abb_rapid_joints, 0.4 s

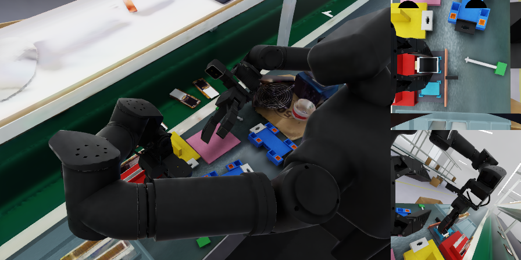R joints -43 -40 54 -102 -88 51 40, 305 89 178, -36 92 -14, 61 12 -78, 75. L joints 66 125 45 -109 -21 -34 -55, 352 257 36, 2 0 -100, 1 100 0, 41. Camera -56 497 862, 47 -44 -77, -69 -73 0
T_ROB_R: MoveAbsJ [-43.2,-40.1,53.8,-102.3,-87.6,50.6,40.3], vmax, fine, tool0;
T_ROB_R: g_MoveTo 74.9;
T_ROB_L: MoveAbsJ [65.8,124.7,44.5,-109.0,-21.2,-33.9,-55.0], vmax, fine, tool0;
T_ROB_L: g_MoveTo 40.6;

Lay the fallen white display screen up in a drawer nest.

T_ROB_R: g_MoveTo 75.5;
T_ROB_L: MoveAbsJ [66.7,125.0,44.3,-109.0,-22.2,-33.1,-54.2], vmax, fine, tool0;
T_ROB_L: g_MoveTo 35.4;
